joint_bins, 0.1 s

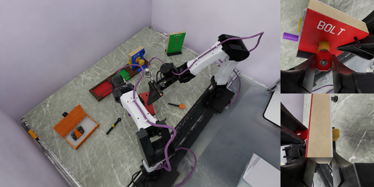R joints 46 92 42 22 -20 55, 232 58 117, 34 84 -43, 24 -52 -82, 30. L joints -23 88 69 -55 24 -13, 242 120 142, 9 -49 -87, -24 -86 46, 32. Camera -47 446 939, 36 -41 -84, -75 -67 0

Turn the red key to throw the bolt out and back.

127 129 130 126 126 127 0 125 127 128 128 125 139 0
